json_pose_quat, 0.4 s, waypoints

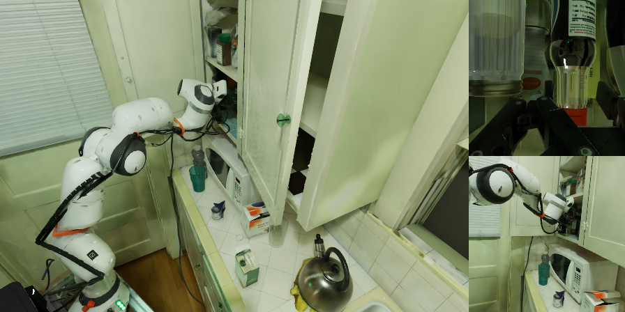R 856 -24 496, 82 -44 -37, 48 88 1, 51. Camera -77 -654 1006, 64 49 -59, 61 -79 1
{"arm": {"position": [0.856, -0.024, 0.496], "rotation": [0.545, 0.205, 0.801, -0.135], "gripper": 0.051}}

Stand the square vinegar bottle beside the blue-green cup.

{"arm": {"position": [0.783, 0.007, 0.501], "rotation": [0.514, 0.166, 0.837, -0.091]}}
